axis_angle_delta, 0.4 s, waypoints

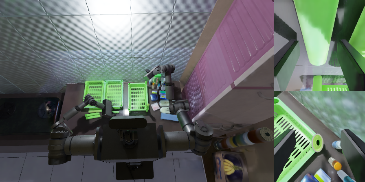R 644 -156 233, 39 31 -87, 67 -74 4, 42. L 378 164 22, 2 -50 -87, 100 3 0, 34. Camera -132 -33 1419, 46 -2 -89, -4 -100 0

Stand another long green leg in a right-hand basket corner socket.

right position: 0.0 0.0 0.0; gripper: 4.2
left position: -0.1 0.0 -0.5; rotation: 0.86 0.51 0.01 0.2; gripper: 2.0
